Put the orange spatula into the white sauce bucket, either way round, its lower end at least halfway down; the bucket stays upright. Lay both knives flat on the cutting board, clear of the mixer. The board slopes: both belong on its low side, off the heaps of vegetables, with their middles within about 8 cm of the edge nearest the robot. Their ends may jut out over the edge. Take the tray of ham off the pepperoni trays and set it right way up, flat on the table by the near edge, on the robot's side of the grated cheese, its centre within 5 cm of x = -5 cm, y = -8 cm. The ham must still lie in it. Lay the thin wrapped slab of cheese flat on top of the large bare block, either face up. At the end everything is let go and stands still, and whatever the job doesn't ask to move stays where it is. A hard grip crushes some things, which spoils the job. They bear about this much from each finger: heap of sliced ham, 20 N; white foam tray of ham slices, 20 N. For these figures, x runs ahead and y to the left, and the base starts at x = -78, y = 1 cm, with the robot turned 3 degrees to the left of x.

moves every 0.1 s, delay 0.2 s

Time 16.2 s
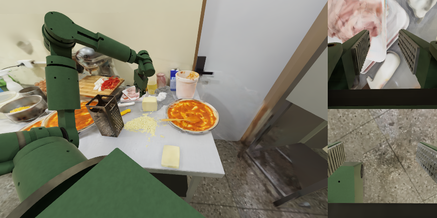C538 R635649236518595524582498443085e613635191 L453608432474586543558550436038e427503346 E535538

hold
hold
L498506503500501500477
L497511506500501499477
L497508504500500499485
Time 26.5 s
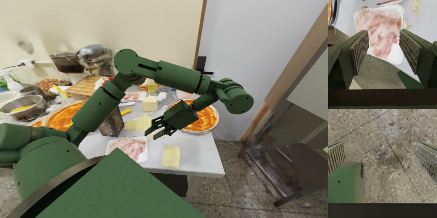C538 R635649236518595524582498443085e613635191 L484599329428569504569571512041e476523330 E535538

hold
Le500504503
Le501504503
hold
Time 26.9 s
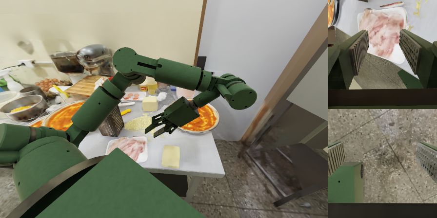C538 R635649236518595524582498443085e613635191 L484597329428569504569571512041e476522330 E535538

hold
hold
hold
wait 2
L500501501e500500500
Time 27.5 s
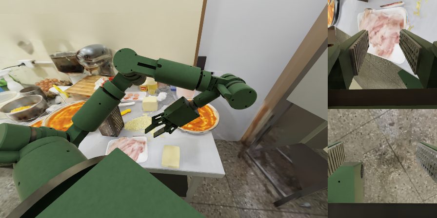C538 R635649236518595524582498443085e613635191 L485597329428569504569571511041e475523331 E535538

L501502504498502499500e497499503
L501503508496504497500e493496506
L501505512495504495500e488493509
L501506515493506493500e484492512
L501507518492508492500e481491514
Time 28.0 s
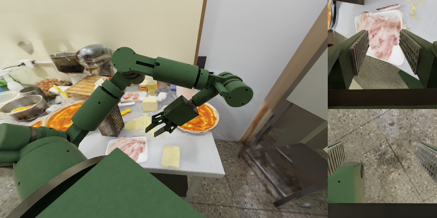C538 R635649236518595524582498443085e613635191 L485598332432573504573568504041e472521333 E535538

L501507521491509491500e478490515
L501507523490511490500e475490516
L501508524491513489500e472490516
L501508524491514488500e469490516
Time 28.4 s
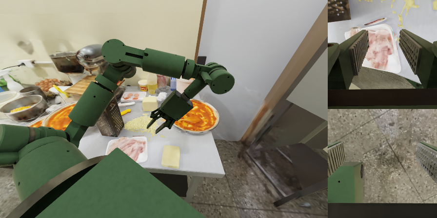C538 R635649236518595524582498443085e613635191 L486602341443582502581556483041e463517340 E535538

L502507525491516487500e466491516
L503507525491518487500e465492515
L503506524492519487500e463493514
L503505523494519486500e461495513
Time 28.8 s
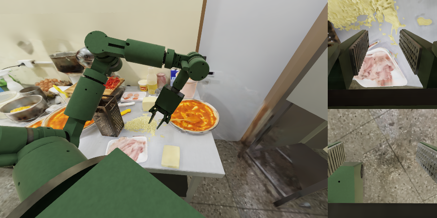C538 R635649236518595524582498443085e613635191 L488605352461592502582535454041e448514347 E535538

L504504521495520485500e460496512
L505503519495521486500e460498510
L505502517497521486500e463501508
L506502514499520486500e462502507
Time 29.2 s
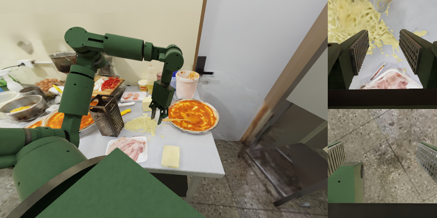C538 R635649236518595524582498443085e613635191 L490607361483599502567513427041e431512352 E535538

L507500512500520487500e465504505
L508499510500520488500e467505504
L507498508501518488500e470506503
L507497506502516489500e471506502
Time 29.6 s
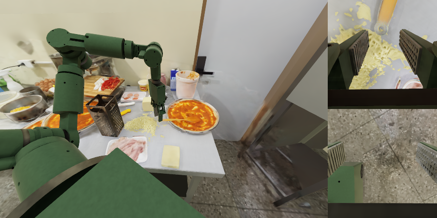C538 R635649236518595524582498443085e613635191 L494608367505600503541500409041e416513355 E535538

L507496504503514491500e477506501
L506497503503512492500e480506501
L504497502502510493500e484505500
L503498501501507495500e489504500
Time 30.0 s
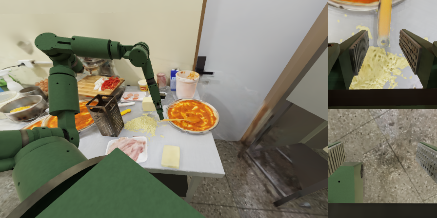C538 R635649236518595524582498443085e613635191 L497606369521598504519499402041e406516356 E535538

L502499501501503498500e495502500
Le499501500
hold
hold
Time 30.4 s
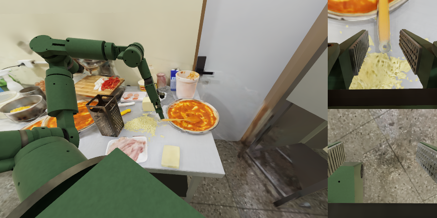C538 R635649236518595524582498443085e613635191 L498605369526597504513500401041e402517356 E535538

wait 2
L501506500
L503512500
L503510500
L502510500
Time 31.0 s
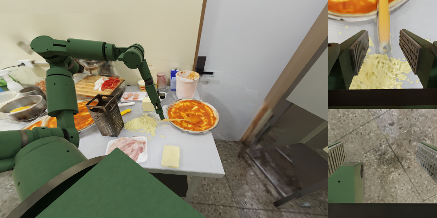C538 R635649236518595524582498443085e613635191 L499608369526597504513500401041e402517356 E535538

L503512500
L502508500
L501508500
L502510500
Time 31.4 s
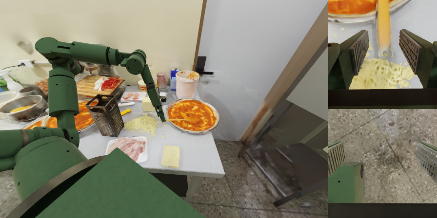C538 R635649236518595524582498443085e613635191 L500612369526597504513500401041e404519357 E535538

L502506500
L502506500
L502508500
L501506500
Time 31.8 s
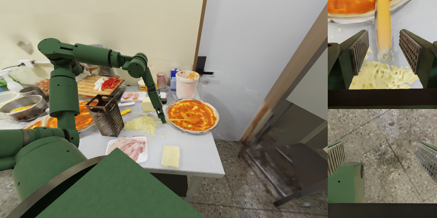C538 R635649236518595524582498443085e613635191 L501615369526597504513500401041e405519358 E535538

L500502500500500500465
L500500500500500500466
L500500500500499500477
L500500500500500500483
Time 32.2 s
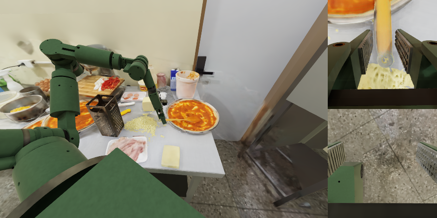C538 R635649236518595524582498443085e613635191 L501617369526597504513500401024e405520358 E535538

L500500500500500500483
L500500500500500500483
L500494500
L500488500
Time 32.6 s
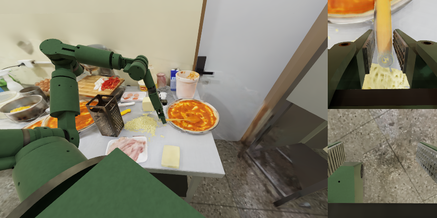C538 R635649236518595524582498443085e613635191 L501616369526597504513500401024e405519358 E535538

L500486500
L500487500
L501487500
L501492500
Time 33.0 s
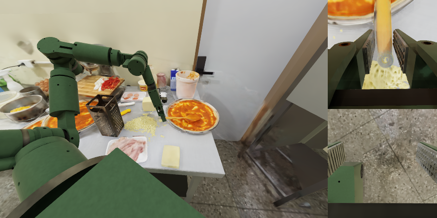C538 R635649236518595524582498443085e613635191 L501611369525597504514500401024e405518357 E535538

hold
hold
hold
L503493517505501500490e505494497
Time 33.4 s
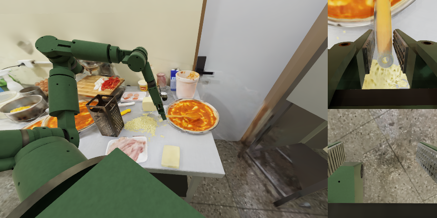C538 R635649236518595524582498443085e613635191 L501609369526597504514500401024e407515355 E535538

L511470561520505502490e518478487
L516433605537509506490e533463474
L513393623548510511490e540456462
L506364612550508514490e540458454
L499363580543505515490e532468456
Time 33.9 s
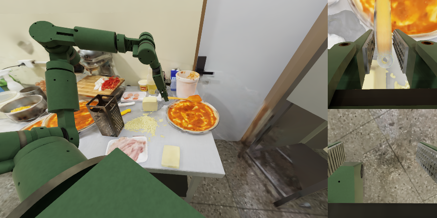C538 R635649236518595524582498443085e613635191 L507580410520585549499550413024e416505346 E535538

L496404541528502510490e520482471
L499464512510500503490e506494489
L500495501
hold
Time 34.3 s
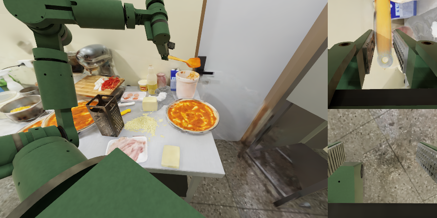C538 R635649236518595524582498443085e613635191 L506540432513558580486581443024e427494334 E535538

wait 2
L502507509503502507490e511503502
L511525529510507525490e539510504
L523544542516514544490e567522506
L536554538518519553490e577534504
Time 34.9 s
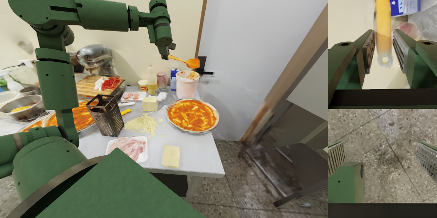C538 R635649236518595524583498444085e613635191 L508544439507554584468581451024e436498334 E535538

L542552525516519549490e569538500
L532536511510513533490e544529498
L513515502503505512490e516512499
L502503500
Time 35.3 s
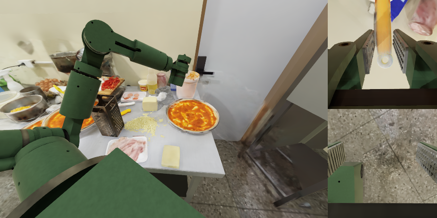C538 R635649235518595524582498443085e613635191 L524564450500534594413546483024e459508334 E535538

hold
hold
hold
L500501500500500500517
L500501500500500500517
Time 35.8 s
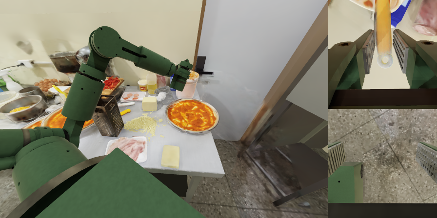C538 R635649236518595524582498443085e613635191 L524565450500534594412545484025e462510334 E535538

L500500500500500500515
L500500500500500500505
hold
hold
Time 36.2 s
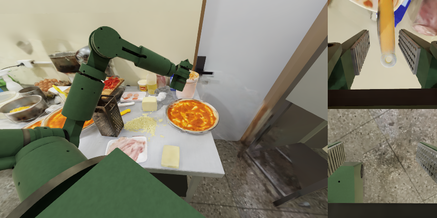C538 R635649236518595524582498443085e613635191 L524565450500534594412545484039e462510334 E535538

hold
L500495497500500500524
L500489495500500500524
L500487494500500500517
L500488494
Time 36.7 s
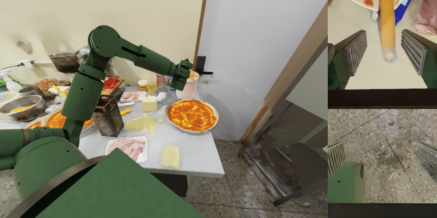C538 R635649236518595524582498443085e613635191 L524562449500534594412545484060e462509333 E535538

L500488494
L500488494
L501489494
L501489494500500500522
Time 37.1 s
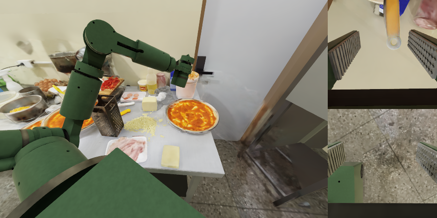C538 R635649236518595524582498443085e613635191 L524557447500534594412545484062e460506331 E535538

L500488494500500500522
L500487494500500500517
L500487494500500500505
L500488494
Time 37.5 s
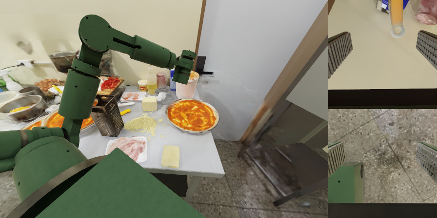C538 R635649236518595524582498443085e613635191 L524552444500534594412545483084e459504330 E535538

L501488494
L501489494
L500494497
hold
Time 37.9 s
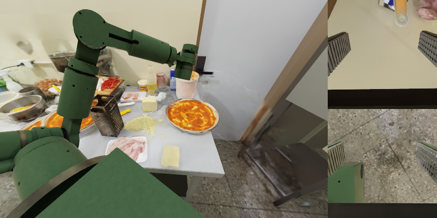C538 R635649236518595524582498443085e613635191 L524547441500534594412545483084e458503328 E535538

hold
hold
L499503495498500500500e500499498
L497511480493500501500e494494495
L494519461488501502500e487488492
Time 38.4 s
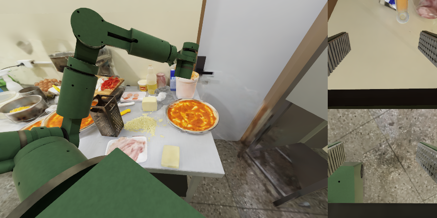C538 R635649236518595524582498443085e613635191 L524547440500535594412545483084e457501327 E535538

L493525444483503503500e481484489
L493526431480505504500e477483487
L493525425481507505500e477483486
L492521428483508506500e479486487
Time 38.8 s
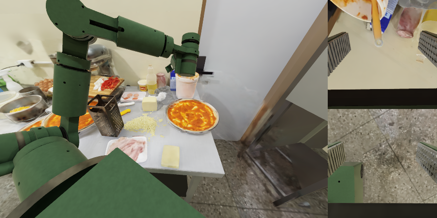C538 R635649236518595524582498443085e613635191 L521558416501558582409535476084e450496323 E535538

L491515441487507506500e483490489
L494508465493505504500e490494493
L498503488498502501500e496498498
hold
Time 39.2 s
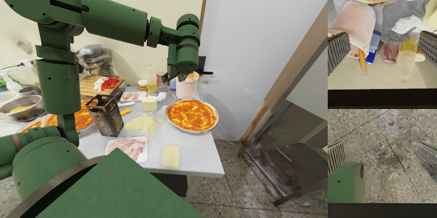C538 R635649236518595524582498443085e613635191 L517566391503573568404522480084e443491319 E535538

hold
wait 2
L503516486495503501500e501502503
L508556448482510505500e500505511
L505591402469517508500e500509519
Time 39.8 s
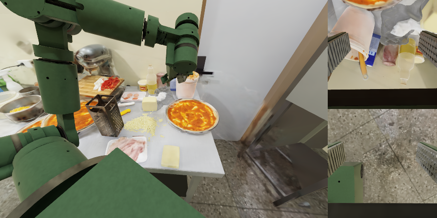C538 R635649236518595524582498443085e613635191 L518569388504575566404521482084e442491320 E535538

L492597369463521510500e498511523
L477579360463521510500e498512524
L469552379469517508500e498511520
L476525426481510505500e498507512
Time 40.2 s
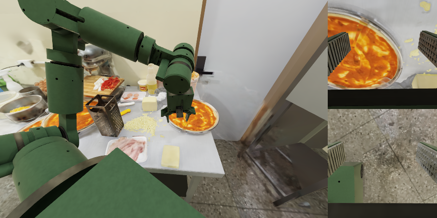C538 R635649236518595524582498443085e613635191 L514607334504599517400503506084e442495327 E535538

L490508474494504502500e499503505
L498502497
hold
hold
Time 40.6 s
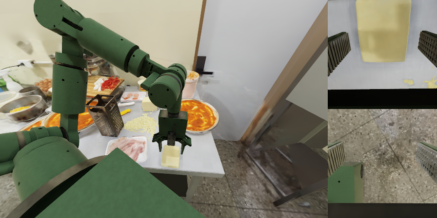C538 R635649236518595524582498443085e613635191 L508614316500600500401500515084e442497331 E535538

hold
L500505500
L500510500499499500500
L500512500
L500511500
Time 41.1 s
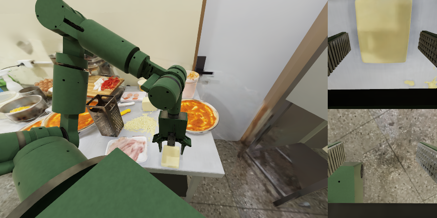C538 R635649236518595524582498443085e613635191 L508616316500600500401500514084e442498332 E535538

L499510500e502507509
L499511500e502507510
L500511500
L500510500
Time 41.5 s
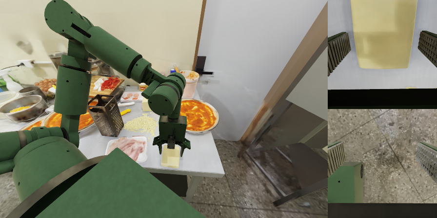C538 R635649236518595524582498443085e613635191 L508621316500600500401500514084e444500334 E535538

L500509500
L499509500
L499506500500500500479
L500502500500500500479
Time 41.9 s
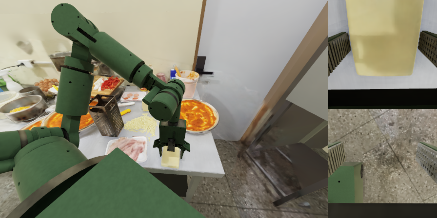C538 R635649236518595524582498443085e613635191 L508625316500600500401500514084e445501335 E535538

L500500500500500500485
L500499500500500500492
L500498500500500500492
L500500500500500500492
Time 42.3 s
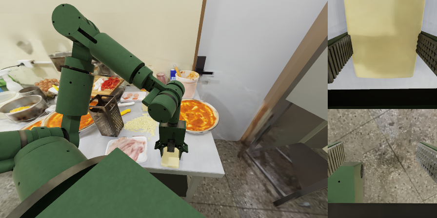C538 R635649236518595524582498443085e613635191 L507625316500600500401500514071e445501335 E535538

L500494500
L500488500
L501487500
L501487500
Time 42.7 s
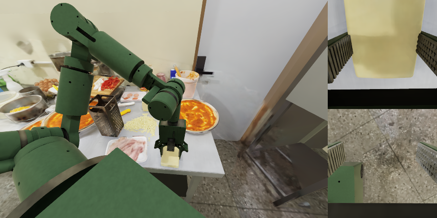C538 R635649236518595524582498443085e613635191 L507622316500600500401500514071e444500335 E535538

L500489500
L500489500
L501487500
L501486500
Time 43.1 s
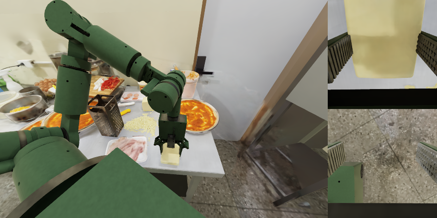C538 R635649236518595524582498443085e613635191 L507617316500600500401500514071e442499334 E535538

L500486500e494502506
L500489500e495503507
L501496499
hold
